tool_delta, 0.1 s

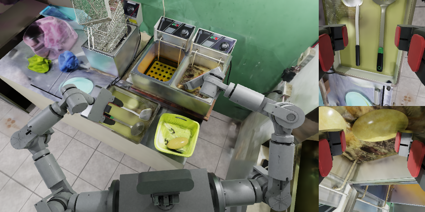R 218 991 709, -3 85 53, -90 21 -38, 106. L -296 1048 508, 18 96 23, -44 29 -85, 106. Camera 1239, -1 88 47, 100 2 0

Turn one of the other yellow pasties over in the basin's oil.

R513488495501500501500 L500500500500500500501
